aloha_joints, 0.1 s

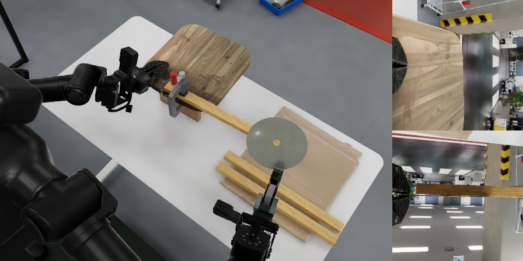R joints 11 -74 22 -90 27 -6 -40, 512 -435 221, 96 28 2, -3 3 100, 2. L joints -30 30 -49 -108 54 22 56, 594 80 210, 94 -1 -33, -1 -100 0, 0. Camera -68 -611 1270, 41 35 -84, 64 -77 -1
[-0.516, 0.516, -0.859, -1.894, 0.936, 0.381, 0.985, 0.00, 0.192, -1.284, 0.389, -1.567, 0.465, -0.099, -0.690, 0.02]

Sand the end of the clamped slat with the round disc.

[-0.516, 0.517, -0.858, -1.892, 0.943, 0.388, 0.986, 0.00, 0.220, -1.288, 0.382, -1.647, 0.464, -0.013, -0.671, 0.00]
